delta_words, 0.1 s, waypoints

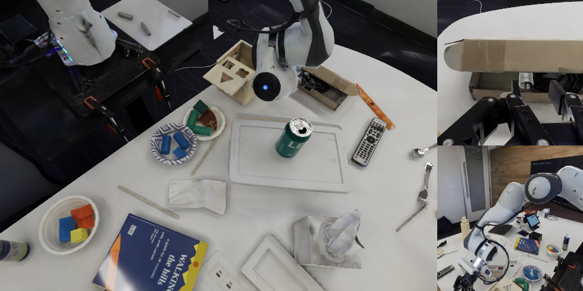R 293 625 597, 52 55 65, 78 2 -63, 38. Camera 728, 1 89 45, 100 -1 0

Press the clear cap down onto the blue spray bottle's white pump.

R right 3 down 11 near 2 cw 2 tipright 1 open 1
